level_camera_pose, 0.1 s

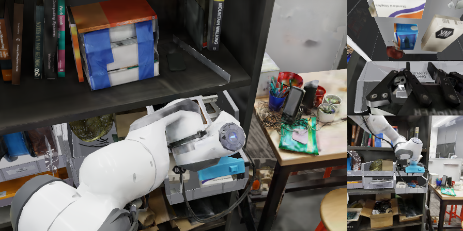R 86 858 802, -14 76 63, -98 -1 -21, 45. Camera 1013, 0 67 74, 100 0 0
R521714450486576563402499479045

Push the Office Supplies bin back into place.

R519712454486575565402500478009
